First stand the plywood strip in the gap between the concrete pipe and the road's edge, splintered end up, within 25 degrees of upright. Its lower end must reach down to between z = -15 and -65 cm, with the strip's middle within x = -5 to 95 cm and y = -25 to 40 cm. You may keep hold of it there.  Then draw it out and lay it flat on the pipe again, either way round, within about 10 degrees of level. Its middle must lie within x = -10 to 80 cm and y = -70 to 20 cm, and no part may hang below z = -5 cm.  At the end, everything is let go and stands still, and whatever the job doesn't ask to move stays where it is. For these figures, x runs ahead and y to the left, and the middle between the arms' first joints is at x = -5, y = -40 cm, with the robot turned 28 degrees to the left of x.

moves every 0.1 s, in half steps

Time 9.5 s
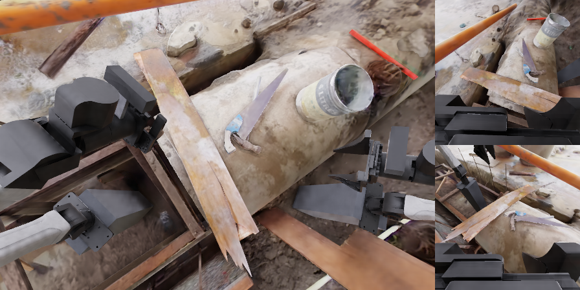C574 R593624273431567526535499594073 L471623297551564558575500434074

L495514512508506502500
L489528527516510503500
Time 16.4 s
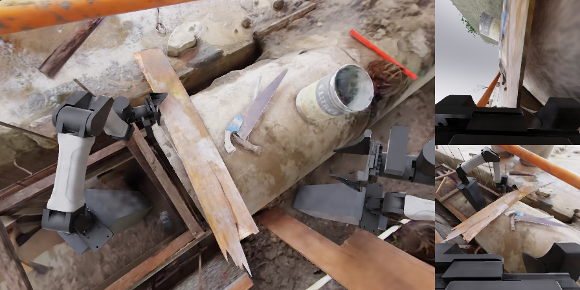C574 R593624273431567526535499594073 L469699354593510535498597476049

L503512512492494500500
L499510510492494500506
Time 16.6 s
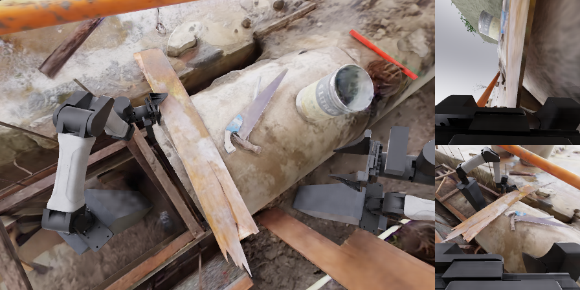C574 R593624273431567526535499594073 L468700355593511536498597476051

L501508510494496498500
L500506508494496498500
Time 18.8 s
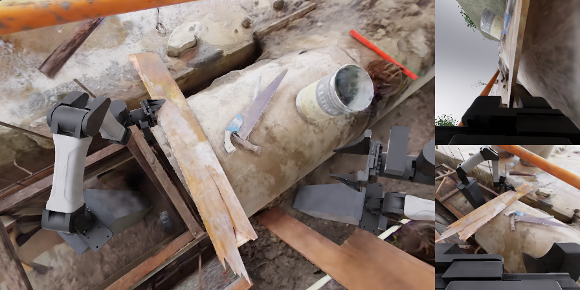C574 R593624273431567526535499594073 L465698351592512539500596472005

L491432511506504496496
L495434514508504494495
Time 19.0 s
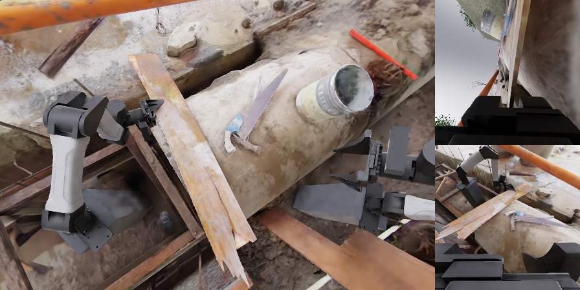C574 R593624273431567526535499594073 L465697350592512538500596470005

L497438518510502493495
L499438518510502493495
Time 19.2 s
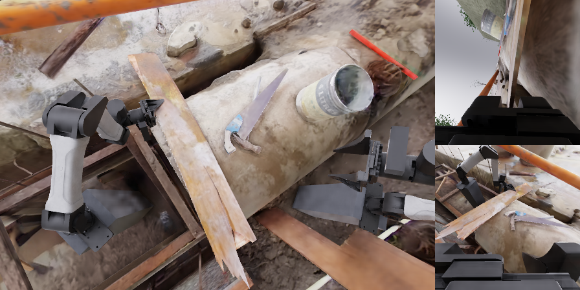C574 R593624273431567526535499594073 L464697350592512538500596470005

L499438518510502493495
L499438518510502493495
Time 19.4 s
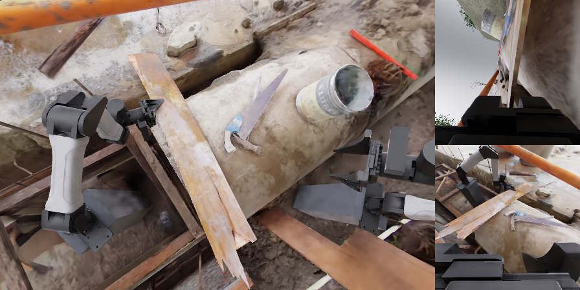C574 R593624273431567526535499594073 L464697350592512538500595470005

L499440516510502495495
L501448514512502495495
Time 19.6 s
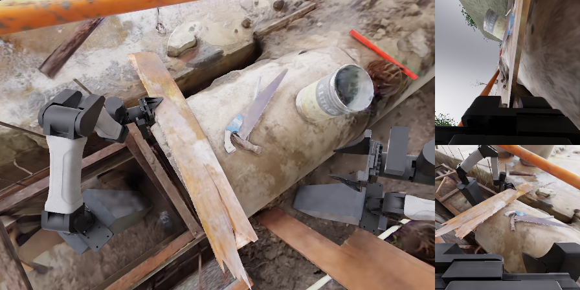C574 R593624273431567526535499594073 L464693352592511538501595470005

L502462508512502497495
L502482504510502499495
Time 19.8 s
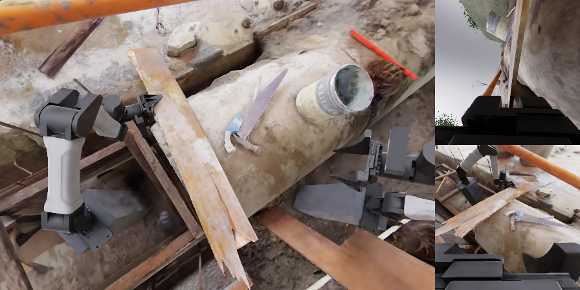C574 R593624273431567526535499594073 L464691352592509538502596472005

L502492500506502500495
L502494502506500500495
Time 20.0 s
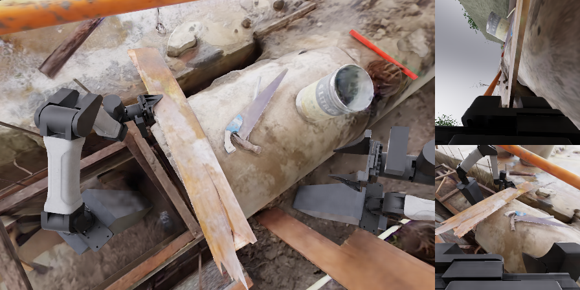C574 R593624273431567526535499594073 L464690352592509537502596472005

L500496502
L500496502
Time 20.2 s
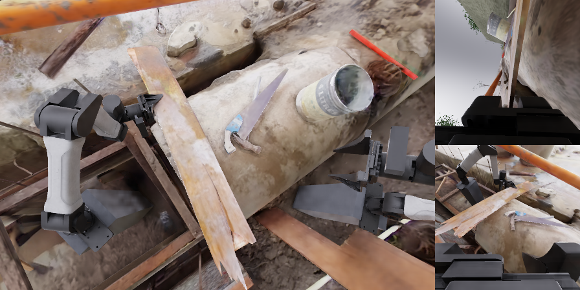C574 R593624273431567526535499594073 L464690352592508537502596474005

L500500502
L500504502
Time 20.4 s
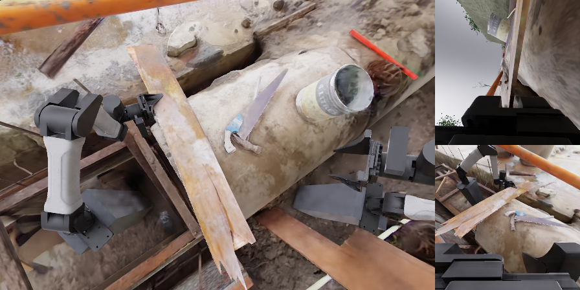C574 R593624273431567526535499594073 L464689352592508537502597474005

L498506502
L500506502
L500506502
L498506502
L498506502
L498506502
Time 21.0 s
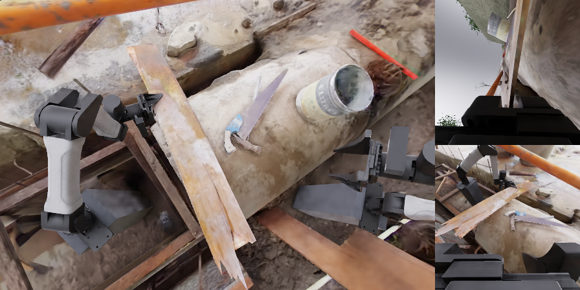C574 R593624273431567526535499594073 L464689352592507538502597475005

L500506500
L500506500
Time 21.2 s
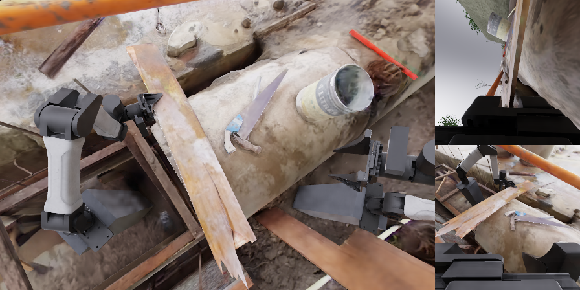C574 R593624273431567526535499594073 L464689353592507538503597475005

L500508498
L500506498
L500506498
L498488494494500498495
L498468492492498494495
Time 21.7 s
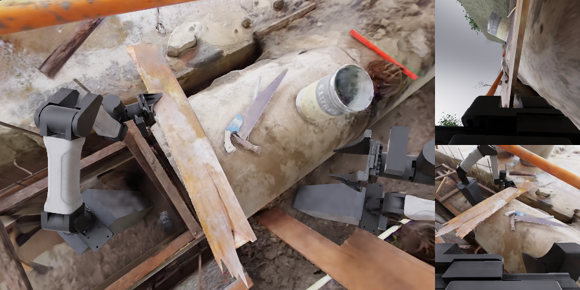C574 R593624273431567526535499594073 L464689352592508538503597475005

L493436488483496489495
L493398486479494483495
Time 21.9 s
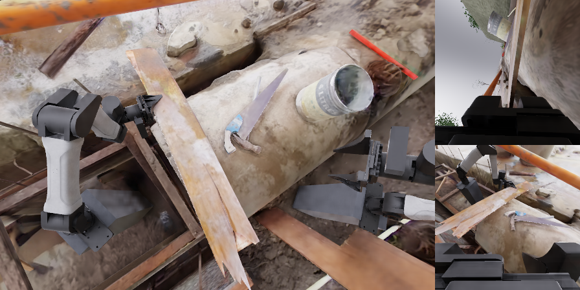C574 R593624273431567526535499594073 L463688350592508539504595470005

L494358492477492477495
L492340494476490473495
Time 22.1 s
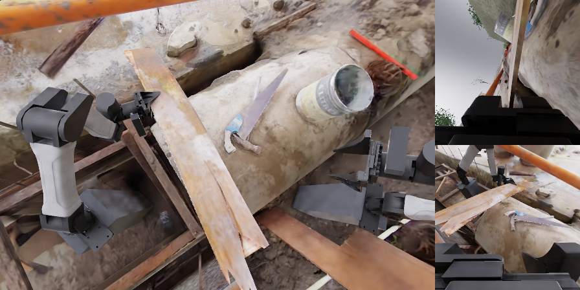C574 R593624273431567526535499594073 L463677350592505540509594466005

L491348490472490472495
L491366484464490472495
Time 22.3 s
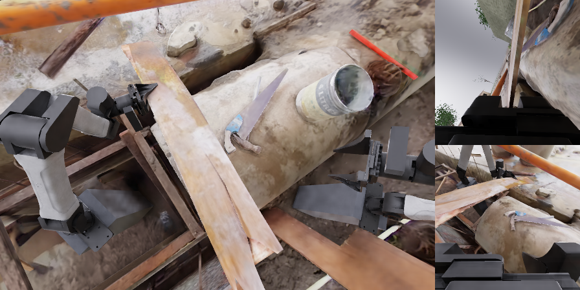C574 R593624273431567526535499594073 L463663350591500541516592465005

L501388480456492470495
L511402477450494469495
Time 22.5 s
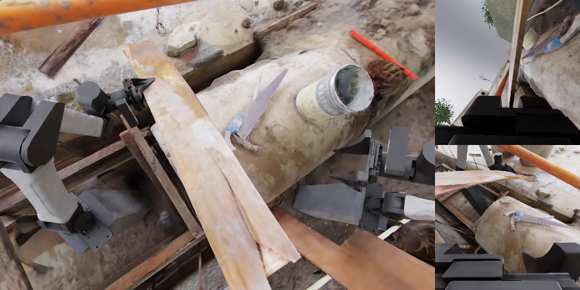C574 R593624273431567526535499594073 L463653349590497543522588459005

L525418477448498467495
L535434474448500465495
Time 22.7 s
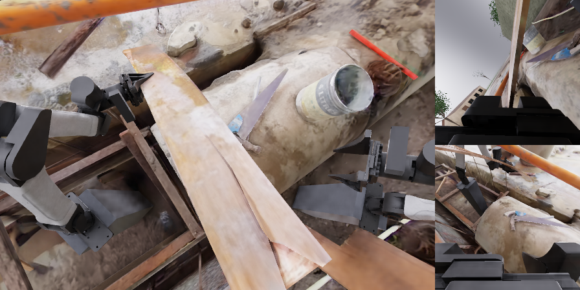C574 R593624273431567526535499594073 L464646348590494544529582451005

L545446475448504465495
L545446477450504465495
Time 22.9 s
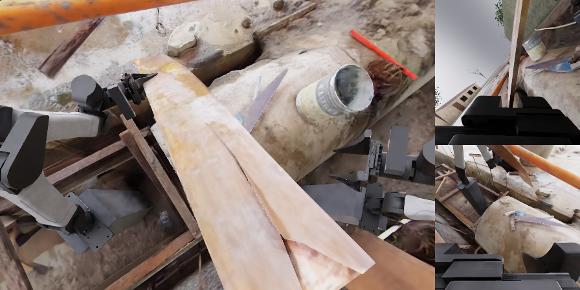C574 R593624273431567526535499594073 L468644346590493542534573441005

L534458498454502465495
L521464517458500464495
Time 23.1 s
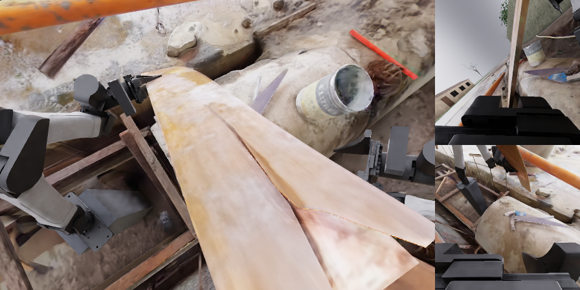C574 R593624273431567526535499594073 L471643345590492542537563432005

L508486542464498464495
L501518556464498466495
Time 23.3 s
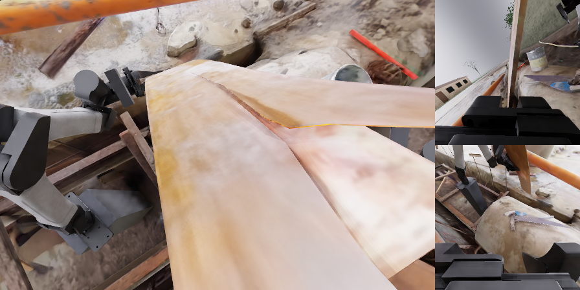C574 R593624273431567526535499594073 L472641348590488542541554427005

L496552562462498468496
L487562561464496470496
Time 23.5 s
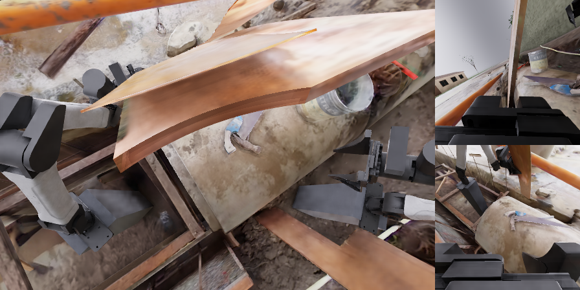C574 R593624273431567526535499594073 L473649353589487543544542421005

L483536549475496475496
L481520547487496479496
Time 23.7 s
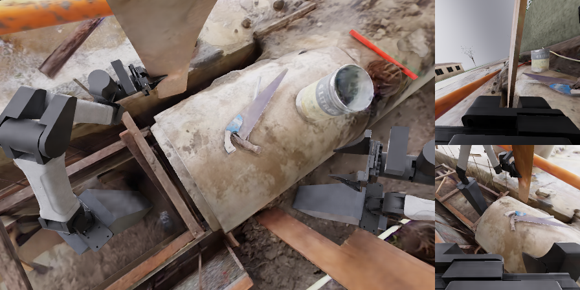C574 R593624273431567526535499594073 L472657356588488545547530417005

L481512549495496482496
L484502543503496486496
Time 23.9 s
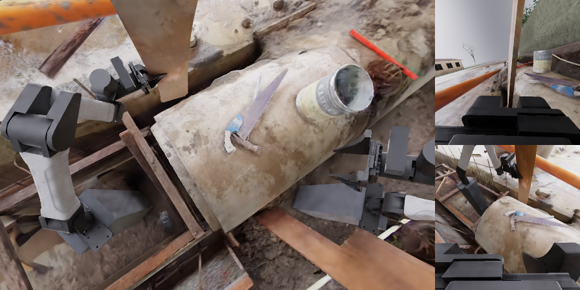C574 R593624273431567526535499594073 L471660360587487547549524416004

L480516541503498488496
L478528541499498488496
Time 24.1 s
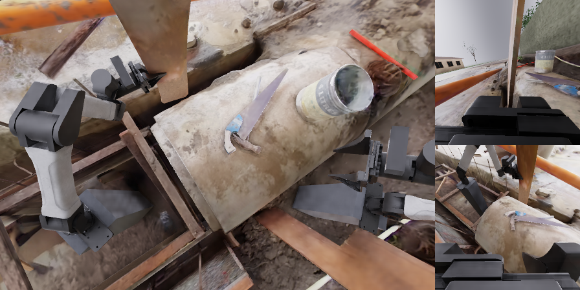C574 R593624273431567526535499594073 L469664363587486548550521416004

L482520537503498490496
L478528537499498490496
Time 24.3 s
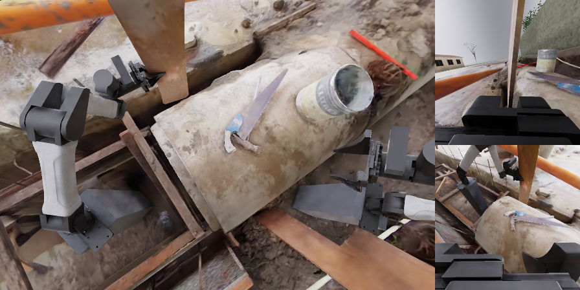C574 R593624273431567526535499594073 L468669366586486549551517415004

L476534539499500490496
L482520537503500490496
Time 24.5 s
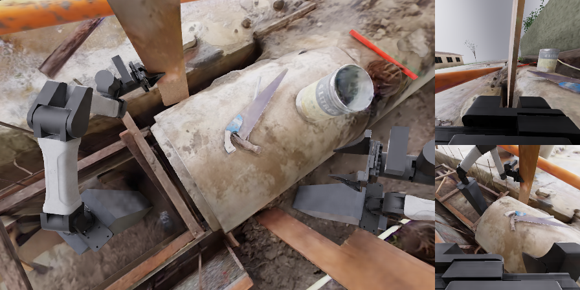C574 R593624273431567526535499594073 L467673369586485549551514415004

L478528539501498490496
L478534539499498490496
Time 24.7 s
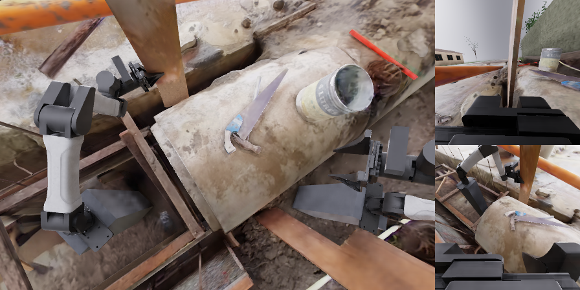C574 R593624273431567526535499594073 L465678372585484550551510415004

L482522537502500492496
L480532537500500492496
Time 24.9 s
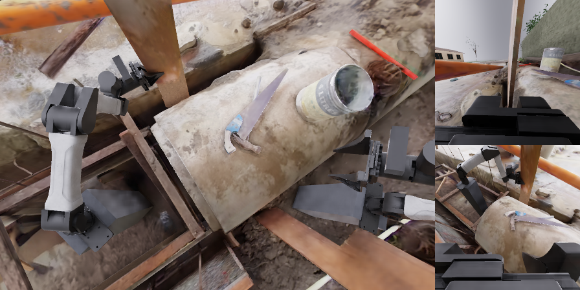C574 R593624273431567526535499594073 L464682375585483550552507415004

L478534537498500492496
L480530537498500492496
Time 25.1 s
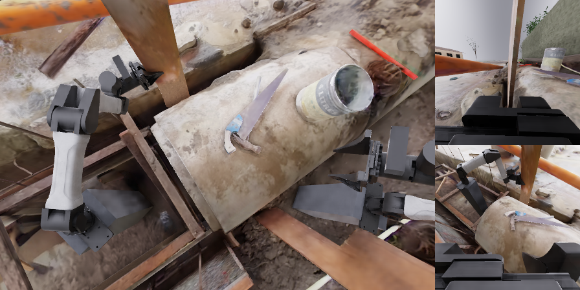C574 R593624273431567526535499594073 L462685378585482550552506415004

L482534531496498494496
L483530527494498494496
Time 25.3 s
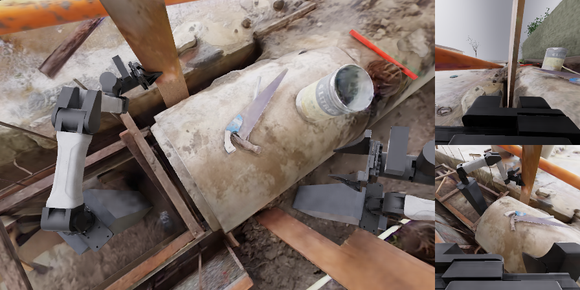C574 R593624273431567526535499594073 L461689380584482551552503415004

L485524527496498496496
L487518525498498496496
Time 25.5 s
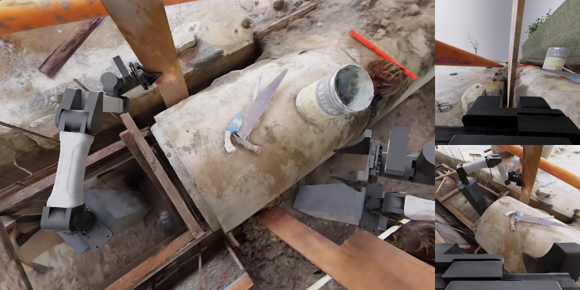C574 R593624273431567526535499594073 L461692381584482551552500415004

L487512521
L489508519500498498496
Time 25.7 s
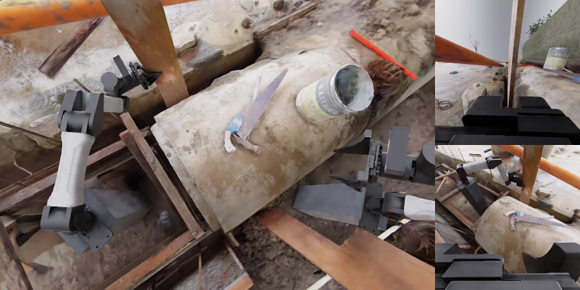C574 R593624273431567526535499594073 L460694383584482551552499415004

L489508517
L491506517500500498496
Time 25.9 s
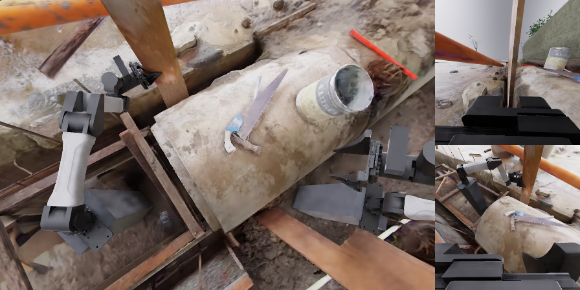C574 R593624273431567526535499594073 L460695383584482551552498415004

L491508517
L491508515
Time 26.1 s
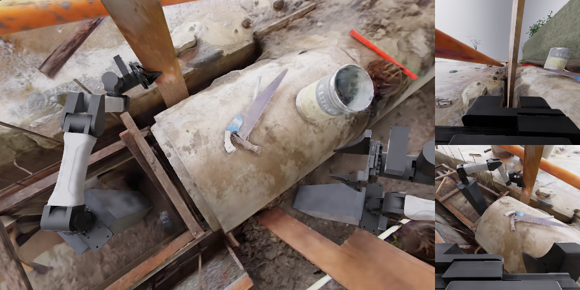C574 R593624273431567526535499594073 L459696384584482551552497414004

L491506513
L492500508
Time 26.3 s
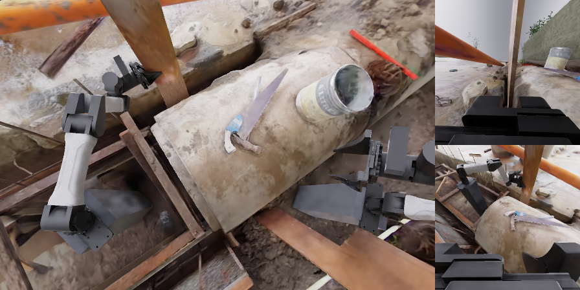C574 R593624273431567526535499594073 L459697385584482551552496414004

L492496506
L494492506
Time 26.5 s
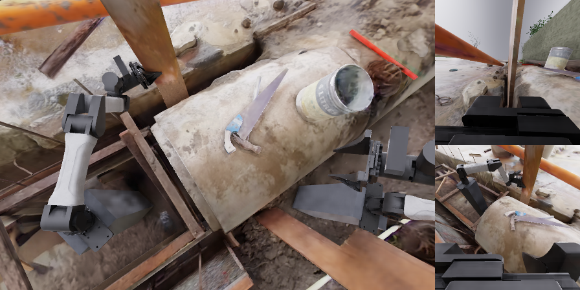C574 R593624273431567526535499594073 L459697385584482551552496414004

L494492506
L494492506
L494492506
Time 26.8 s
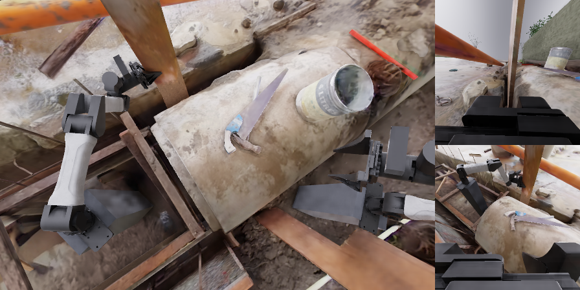C574 R593624273431567526535499594073 L459697385584482551551496414004

L496494504
L496496502
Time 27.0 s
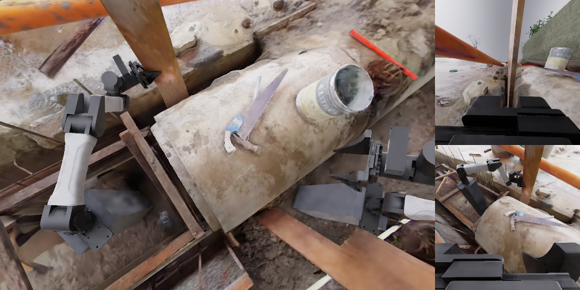C574 R593624273431567526535499594073 L458697385584482551552496414004

L498498502
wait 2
L505482490504498502496
